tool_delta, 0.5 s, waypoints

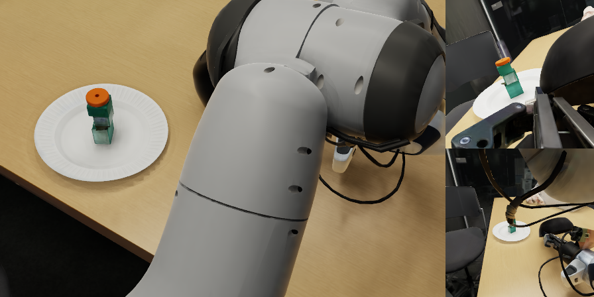R 22 768 752, -97 3 25, 24 40 88, 4. Camera 856, 0 77 64, 100 0 0

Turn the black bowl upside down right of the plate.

R499500500501499503496
